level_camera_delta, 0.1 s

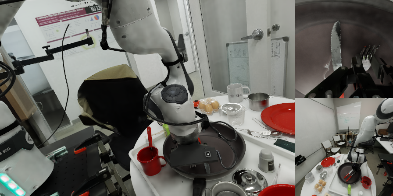R 40 480 487, 3 96 26, -99 0 11, 24. Camera 510, -10 35 93, 96 28 0

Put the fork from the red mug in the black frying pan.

R499499499500500500476
